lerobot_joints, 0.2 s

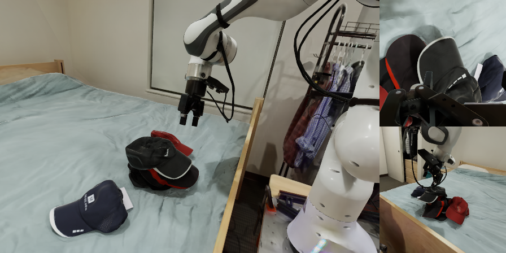R joints -8 0 -13 -129 22 116 -25, 465 -95 264, -6 37 -93, 11 92 37, 88. Camera 197 531 565, 35 -84 -41, -90 -42 9
{"j1.pos": -7.6, "j2.pos": 0.1, "j3.pos": -12.9, "j4.pos": -128.7, "j5.pos": 21.6, "j6.pos": 115.9, "j7.pos": -25.4, "grip.pos": 100}

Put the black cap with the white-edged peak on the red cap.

{"j1.pos": -11.1, "j2.pos": 10.9, "j3.pos": -14.6, "j4.pos": -119.6, "j5.pos": 31.4, "j6.pos": 113.6, "j7.pos": -32.9, "grip.pos": 100}
